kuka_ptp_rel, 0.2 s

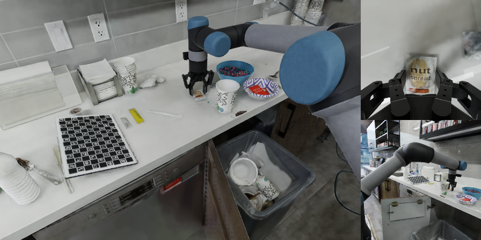R joints -186 -37 48 -100 -90 13, 830 48 20, -1 0 -100, -32 -95 0, 50. Camera 179 514 524, 67 -38 -64, -52 -85 -5

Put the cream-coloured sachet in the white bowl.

PTP_REL {A1 -0.03, A2 -0.38, A3 -1.09, A4 1.47, A5 0.00, A6 -0.03}
GRIP(49.5)
